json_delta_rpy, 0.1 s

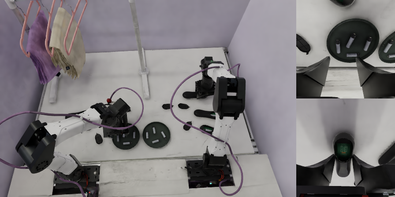R 399 -328 20, 3 -15 -99, -100 -1 -3, 41. L 168 111 59, 19 -5 -98, 10 -99 7, 66. Camera -166 -26 967, 50 -1 -86, -5 -100 -1

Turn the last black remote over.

{"right": {"position": {"x": 0.9, "y": -0.5, "z": 0.3}, "grip": 0.30}}
